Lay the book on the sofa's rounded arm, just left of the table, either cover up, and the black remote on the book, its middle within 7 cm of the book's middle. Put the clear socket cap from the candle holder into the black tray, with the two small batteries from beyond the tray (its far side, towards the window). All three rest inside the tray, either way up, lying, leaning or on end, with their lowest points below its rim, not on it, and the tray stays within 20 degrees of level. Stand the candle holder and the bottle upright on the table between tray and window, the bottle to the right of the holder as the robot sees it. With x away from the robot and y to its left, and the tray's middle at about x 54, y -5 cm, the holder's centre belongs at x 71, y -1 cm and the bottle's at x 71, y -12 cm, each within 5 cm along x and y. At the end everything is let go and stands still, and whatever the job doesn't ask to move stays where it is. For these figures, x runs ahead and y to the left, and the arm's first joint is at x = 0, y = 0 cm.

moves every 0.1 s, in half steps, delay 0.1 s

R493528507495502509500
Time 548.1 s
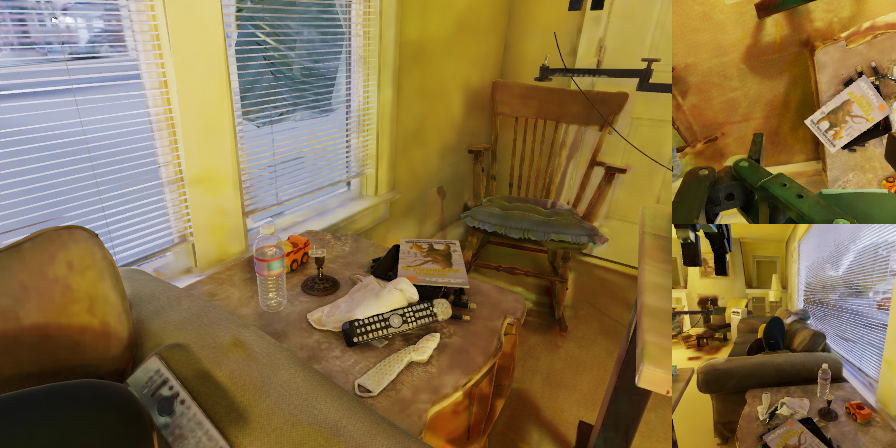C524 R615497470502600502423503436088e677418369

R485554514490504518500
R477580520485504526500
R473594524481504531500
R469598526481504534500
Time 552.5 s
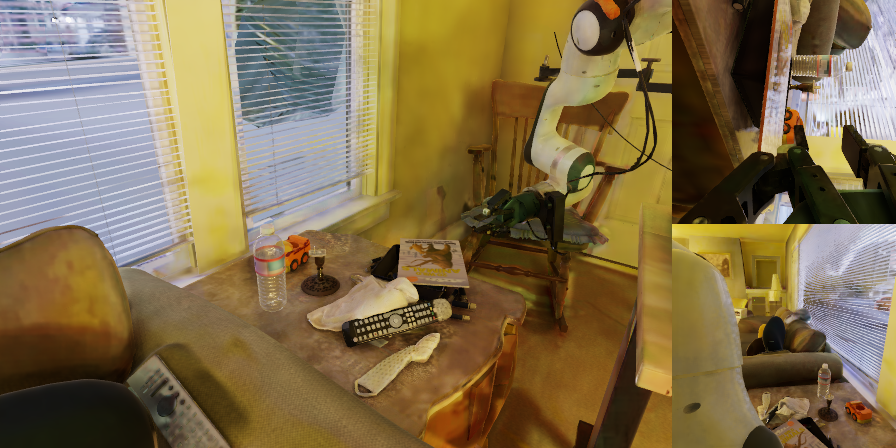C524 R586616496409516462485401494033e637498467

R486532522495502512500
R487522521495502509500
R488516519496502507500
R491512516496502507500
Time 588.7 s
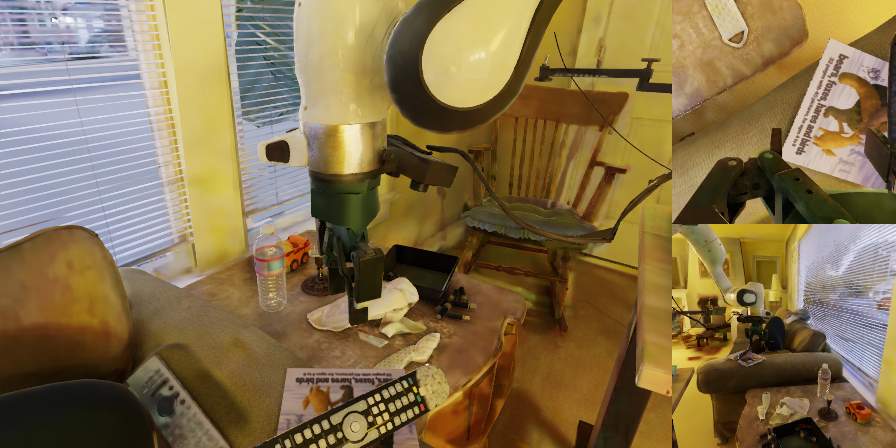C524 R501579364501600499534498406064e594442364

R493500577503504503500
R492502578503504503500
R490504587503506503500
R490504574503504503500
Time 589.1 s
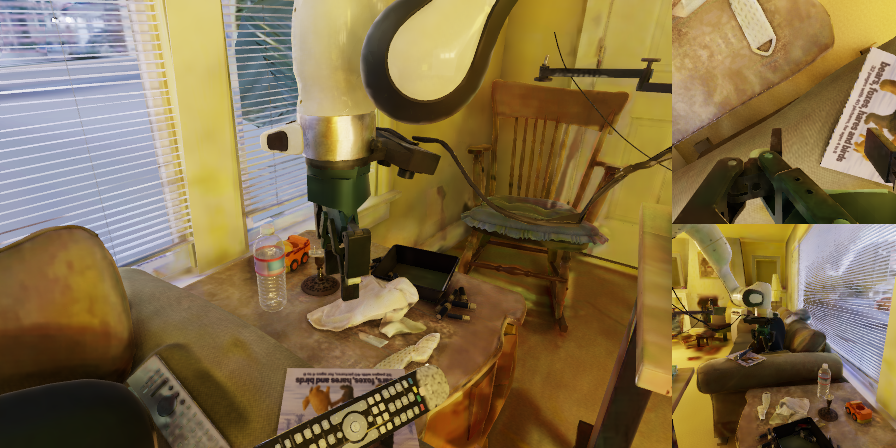C524 R500579375501600498531498405064e592442368

R488508577503506503500
R484512579503506503500
R480516586503508503500
R479514572503506503500
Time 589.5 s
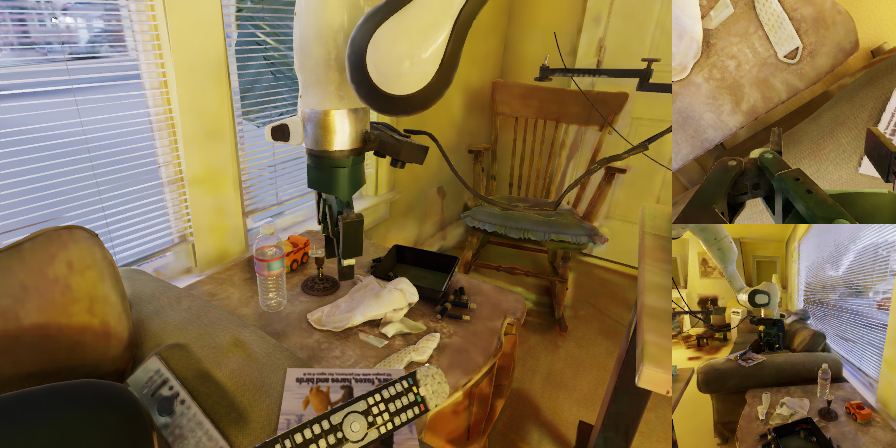C524 R500580386501600498528498404064e591442372

R476518575503506503500
R475520579503506503500
R473522588503506503500
R476520575504506501500
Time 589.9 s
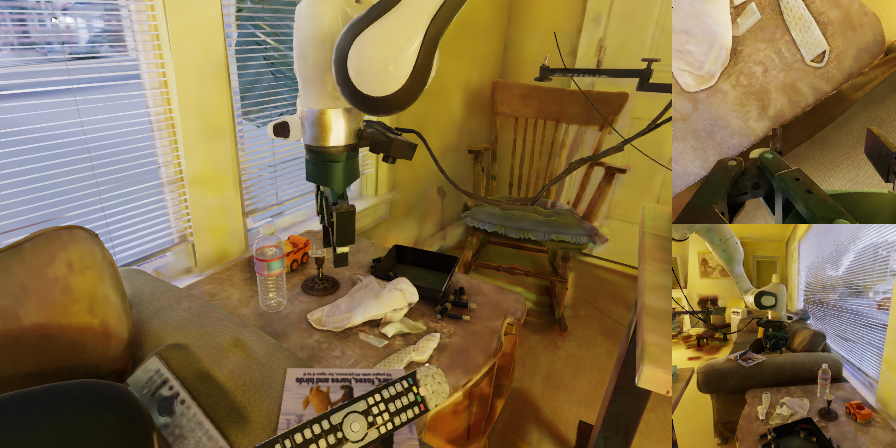C524 R498581397501600498524498403064e588444377

R476522578504506501500
R475522579504506501500e475532534
R474524587503506500500e473534540
R478522574
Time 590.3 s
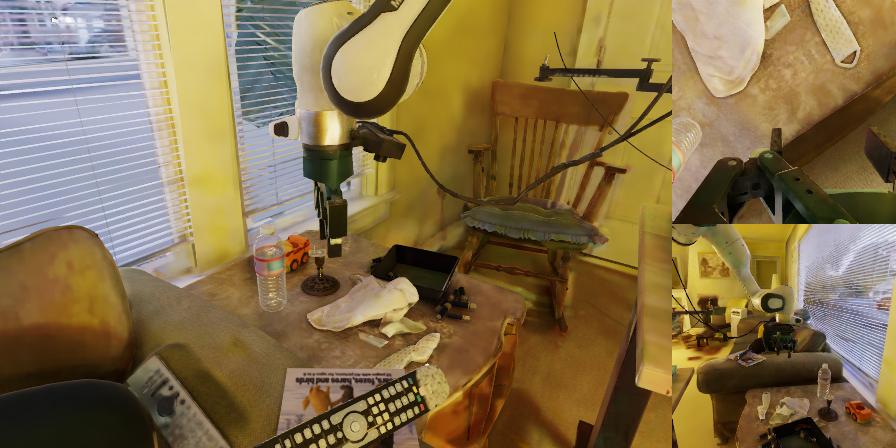C524 R496584409500600499520499402064e586447381

R478524576503504500500
R478526579503504500500
R477530584503504500500
R479526569
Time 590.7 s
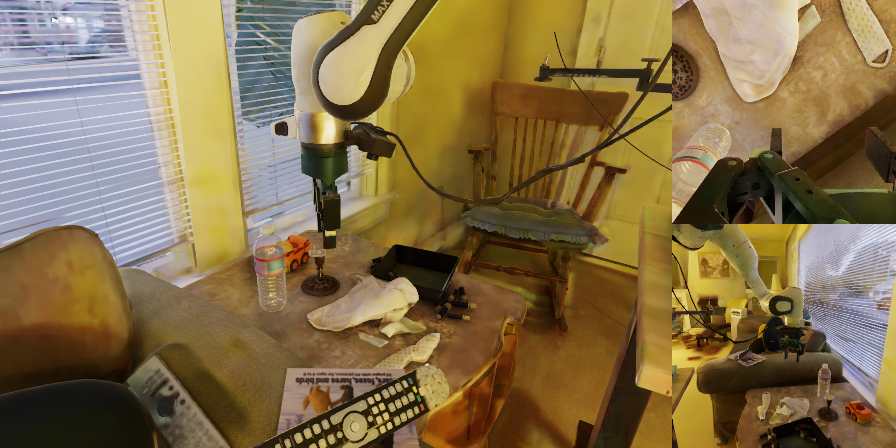C524 R494586421500600499517499402064e583451387

R477530571501504499500
R476530575500504500500
R474534584501504501500
R476530569
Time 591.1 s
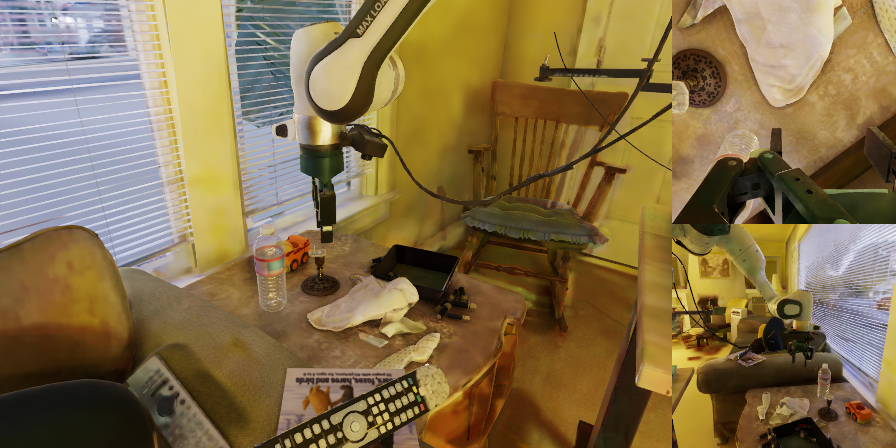C524 R493589433500600500515500401064e580456392

R476532572500504500500
R476534572500506500500
R472534582
R474530568
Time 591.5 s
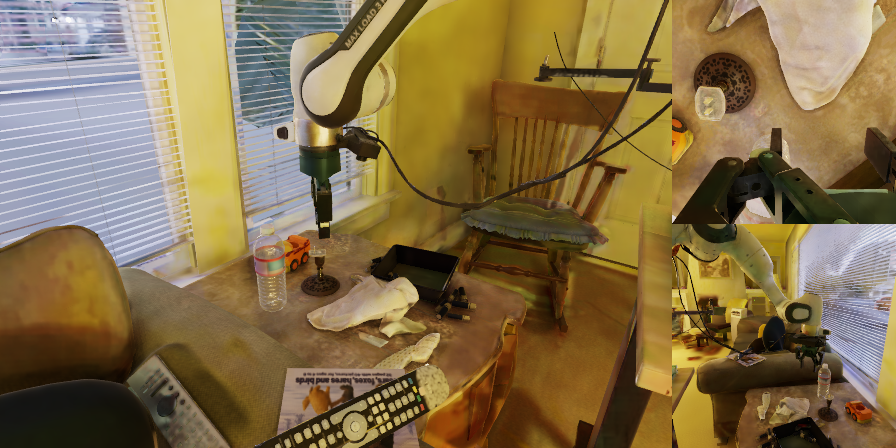C524 R491593444501600500512499401064e578461398

R473532572501504501500
R473534575501506501500
R472536582
R476532569
